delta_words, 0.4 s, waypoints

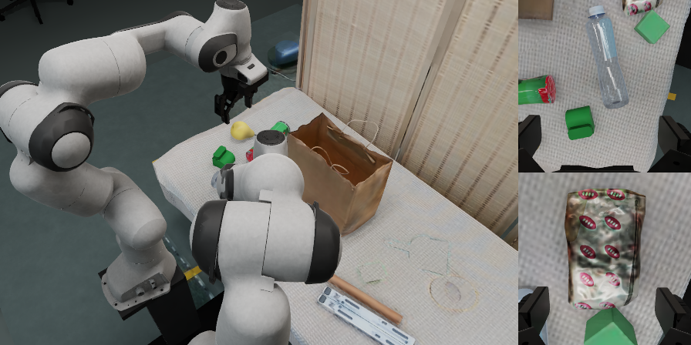R 26 1028 696, 0 100 0, -52 0 -85, 76. L -65 793 885, 0 100 -1, -67 0 -74, 85. Camera 1170, 0 77 64, 100 0 0

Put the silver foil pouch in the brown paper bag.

R left 2 down 65 near 2 tipaway 0 L near 2 tipaway 0
